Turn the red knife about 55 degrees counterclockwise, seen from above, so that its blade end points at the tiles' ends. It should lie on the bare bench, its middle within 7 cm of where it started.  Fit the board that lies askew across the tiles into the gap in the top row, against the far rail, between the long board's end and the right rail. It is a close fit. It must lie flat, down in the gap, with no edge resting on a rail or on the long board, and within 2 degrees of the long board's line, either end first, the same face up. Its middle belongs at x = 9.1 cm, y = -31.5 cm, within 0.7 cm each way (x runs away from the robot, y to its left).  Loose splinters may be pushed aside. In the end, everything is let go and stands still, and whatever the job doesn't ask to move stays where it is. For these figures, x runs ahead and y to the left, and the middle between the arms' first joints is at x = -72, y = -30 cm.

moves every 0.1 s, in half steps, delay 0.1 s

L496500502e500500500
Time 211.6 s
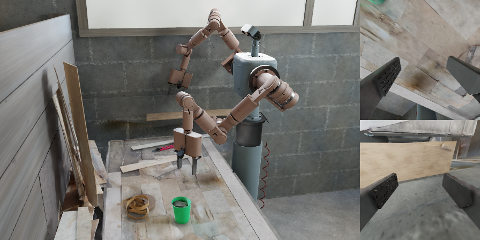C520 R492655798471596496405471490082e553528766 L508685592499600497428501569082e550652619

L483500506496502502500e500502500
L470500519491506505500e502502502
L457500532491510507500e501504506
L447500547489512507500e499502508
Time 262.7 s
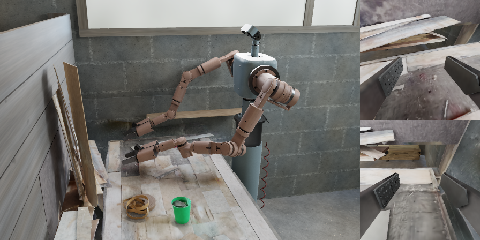C520 R410701735410541488486500599078e513613781 L424700653407537509510500600078e557662603

R498488500 L502492498
R498496500
hold
hold
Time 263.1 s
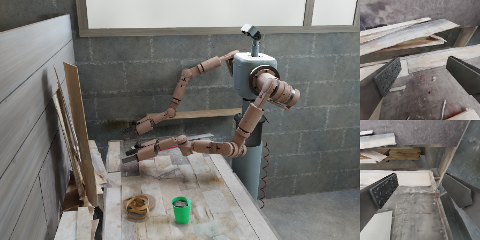C520 R410699735410541487486500599082e512610782 L424698653407536509509499600082e558662602

R500500496e500500500
R504500480496496496500e500494498
R512502457493490491500e498486496
R520502436491484487500e499482494
R529502420490482483500e499476494
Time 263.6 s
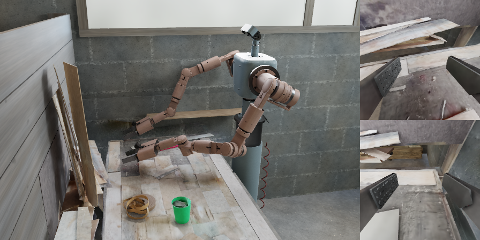C520 R412699730412544482482504598082e512608781 L424698653407536509509499600082e558662602

R539500409490478481500e499472492
R551500402490476477500e499466490
R565500404492474473500e499462488
R577500409495474469500e499458488
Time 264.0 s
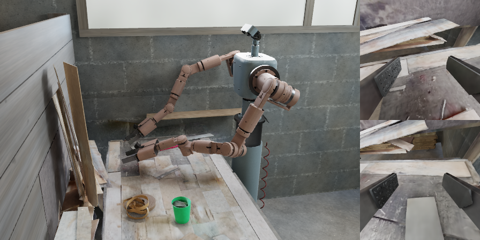C520 R421701711425556465468516593082e512602780 L424698653407536509509499600082e558662602

R586500420501474468500e501456488
R594498434505476468500e503454486
R601500453509478467500e503452486
R603500473513480467500e505454488
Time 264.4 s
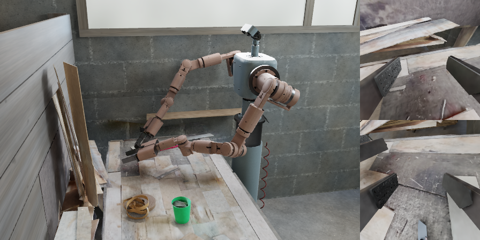C520 R441702695449572454457524587082e512593777 L424698653407536509509499600082e558662602

R597496495519482472500e505454490
R589494514522484474500e507456491
R579492531526486476500e509458489
R570488545528492478500e509460489
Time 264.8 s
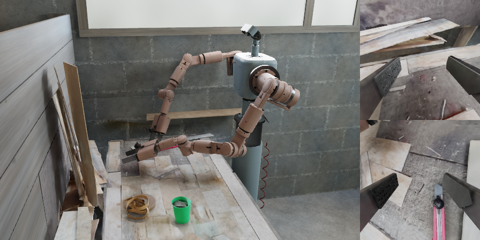C520 R462702696472588461452523585082e513584775 L424698653407536509509499600082e558662602

R559484552530494485500e509462489
R547482557529496489500e509466489
R537480558527498490500e509470491
R527480553525500494500e509474493
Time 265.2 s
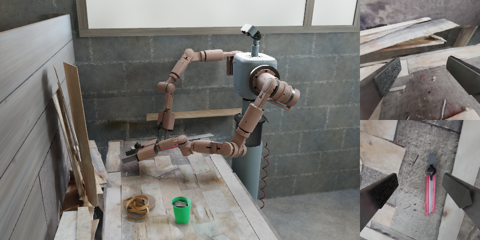C520 R474700707484597480452510587082e515576773 L425698653407537509509499600082e558662602

R518480544520500496500e507480495
R511484533514500497500e504484496
R504490518508502499500e504490498
R501496506e502496500
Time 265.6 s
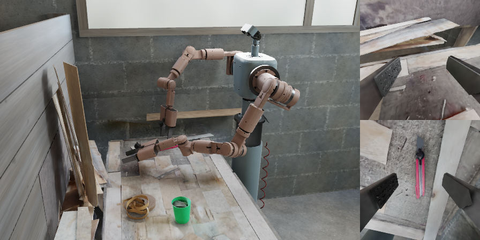C520 R478696716488599493452500588082e516572771 L425698653407537509509499600082e558662602

hold
hold
hold
hold
R500510498500500500460
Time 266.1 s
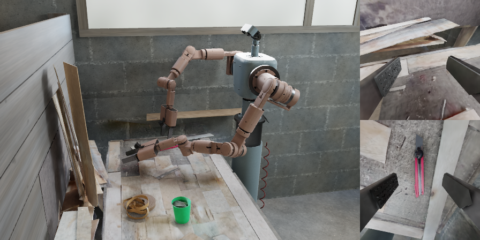C520 R479696716488599494452500588082e516572771 L425698653407537509509499600082e558662602

R500520496500500500460
R500524498500500500479
R500524498500500500491
R500524500
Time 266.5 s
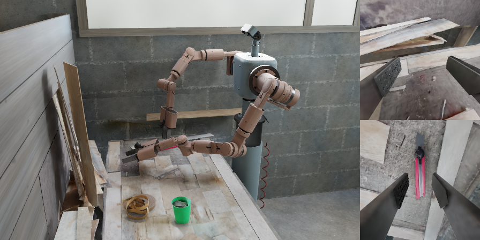C520 R478699715488599494452500588040e516575770 L425698653407537509509499600082e558662602

R502524500
R502524500
R500526500
R500524498
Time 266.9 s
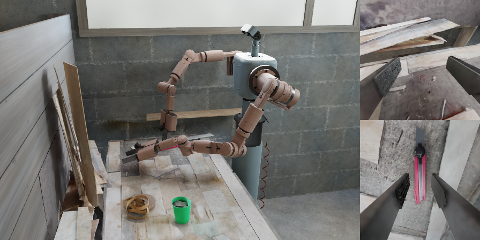C520 R478704715488599494452500588038e516578770 L425698653407537509509499600082e558662602

R502522500
R500516500e493520505
R500514500e493522505
R500516500
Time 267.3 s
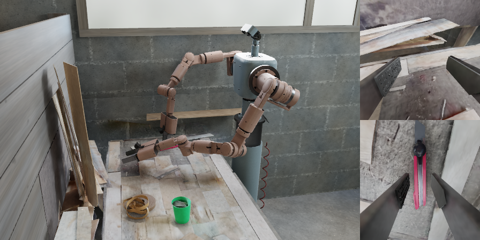C520 R478708715487599494452499588038e515582769 L425698653407537509509499600082e558662602

R500516500
R500514500
R502512500
R502510500
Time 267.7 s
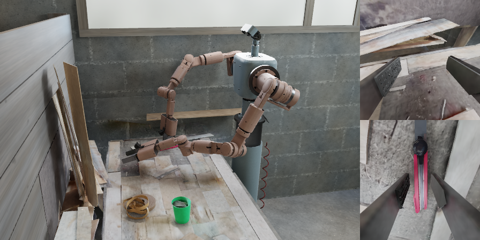C520 R479711715488599494453500588038e515585770 L425698653407537509509499600082e558662602

R500510500
R500510500
R500506500
R500502500500500500474
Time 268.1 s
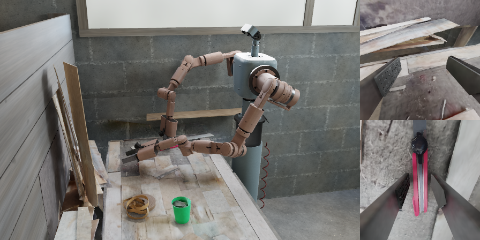C520 R478713715488599494453500588038e515586769 L425698653407537509509499600082e558662602

R500500500500498500474
R500500500500500500485
R500500500500500500485
R500500500500500500485
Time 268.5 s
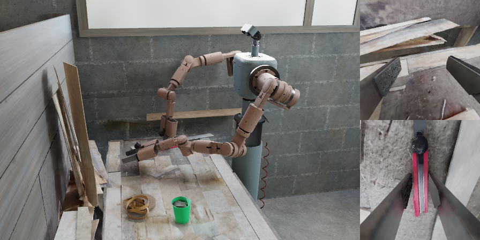C520 R478713715488599494452500588028e515586769 L425698653407537509509499600082e558662602

R500494500
R500488500
R500480500
R498474500e497488512
R498482500e495496510
R498494500
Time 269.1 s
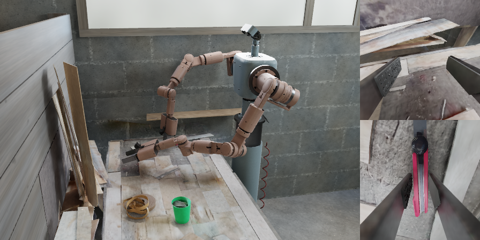C520 R479709715488599494452499588028e514584770 L425698653407537509509499600082e558662602

hold
hold
hold
R506500497500486500490
R513500495500472500490
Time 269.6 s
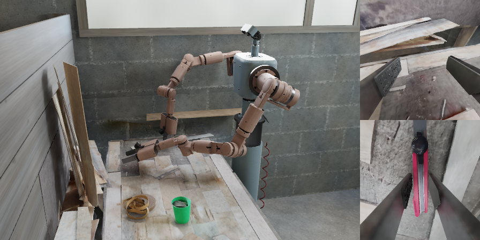C520 R479709715488599494450499587028e514584771 L425698653407537509509499600082e558662602

R515500493500470498490
R513500493500470498490
R514502495500470500490
R513500495500470500490
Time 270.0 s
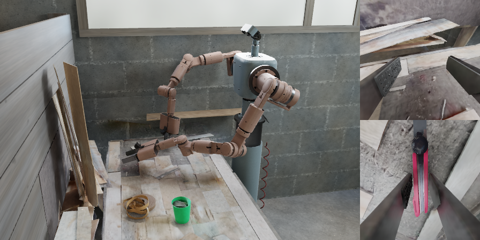C520 R481709713490599492431499573028e513585773 L425698653407537509509499600082e558662602

R515502493500470500490
R515502493498470500490
R514502495498468498490
R514502495500470500490
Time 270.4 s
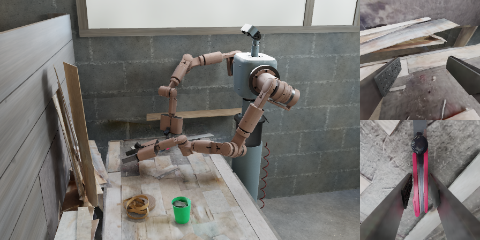C520 R484709712492599489416499554028e513586774 L425698653407537509509499600082e558662602

R516504496500472500490
R516504496500470500490
R514504495500470498490
R514506495500468498490e495520512
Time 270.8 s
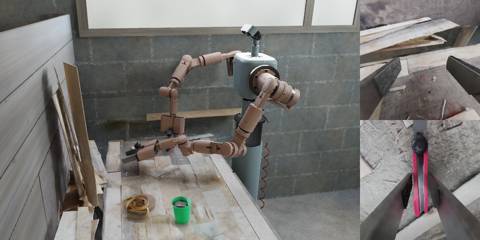C520 R488709711495599488406499533028e512587776 L425698653407537509509499600082e558662602

R516506496498470500490
R516506496498470500490
R508508499500484500490
R502512500
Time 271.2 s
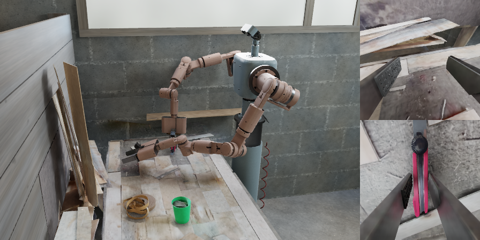C520 R491711710498599486401500511028e511590778 L425698653407537509509499600082e558662602

R500510500
R500508500
R502506500
R502506500
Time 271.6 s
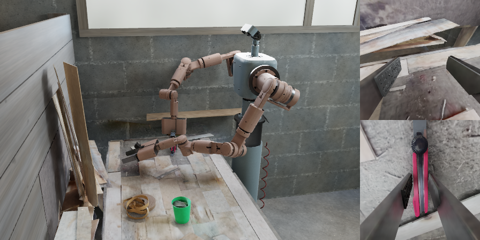C520 R491712710498599487401500511028e511592778 L425698653407537509509499600082e558662602

R500504500500500500518
R500502500500500500518
R498500500500500500507
hold
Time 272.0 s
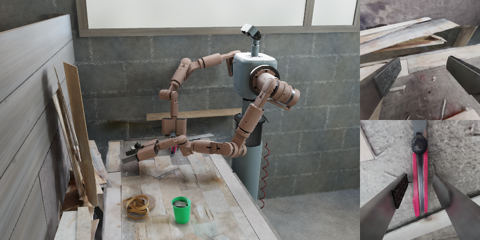C520 R491713710498599487401500511045e511592778 L425698653407537509509499600082e558662602

hold
hold
R500488500
R500476500
R500482500
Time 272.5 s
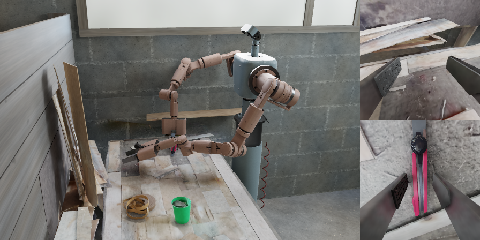C520 R491712710498599487401500511045e511591778 L425698653407537509509499600082e558662602

R498482500
R498476500
R498470500500500500521
R498470500500500500521
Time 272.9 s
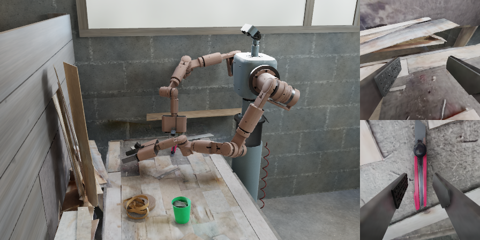C520 R491708710498599487401500510052e511588778 L425698653407537509509499600082e558662602

R498472500500500500506
R498472500500500500517
R498472500500500500517
R498472500500500500505
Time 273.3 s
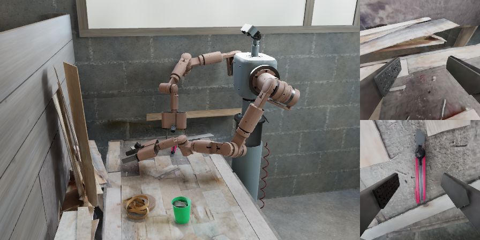C520 R491702710498599487401500510079e511584779 L425698653407537509509499600082e558662602

R498472500
R498472500
R498472500
R500484502
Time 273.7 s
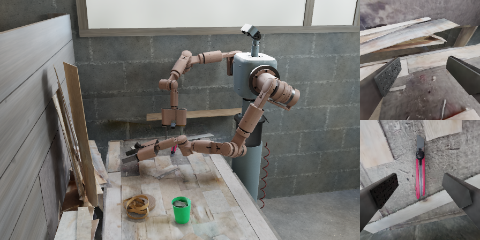C520 R491696710498599487400500510082e511580780 L425698653407537509509499600082e558662602

R500496500
hold
hold
hold
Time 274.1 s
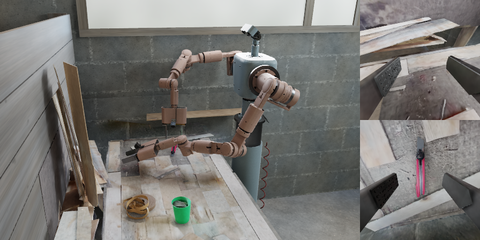C520 R491695710498599487401500510082e511579780 L425698653407537509509499600082e558662602

hold
hold
hold
hold
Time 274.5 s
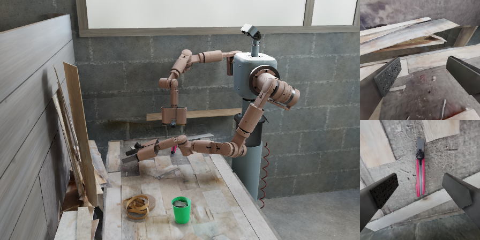C520 R491695710498599487401500510082e511579780 L425698653407537509509499600082e558662602

hold
hold
hold
hold
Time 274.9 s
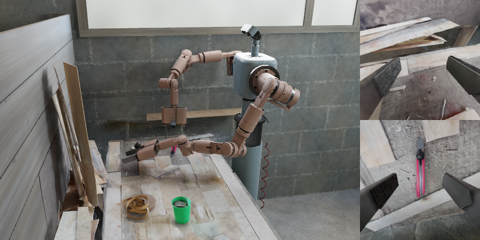C520 R491695710498599487401500510082e511579780 L425698653407537509509499600082e558662602

hold
hold
hold
hold
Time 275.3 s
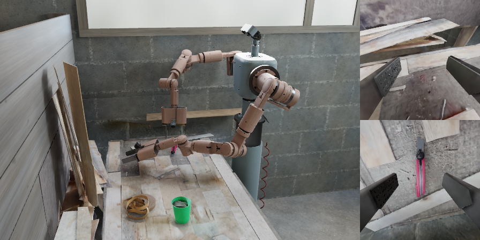C520 R491695710498599487401500510082e511579780 L425698653407537509509499600082e558662602

done
